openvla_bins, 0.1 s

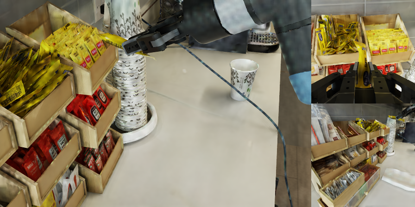R -29 -97 617, -80 22 56, 41 -47 78, 16. Camera 640, 0 -85 -53

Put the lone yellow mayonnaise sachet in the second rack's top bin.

120 128 126 128 128 128 1
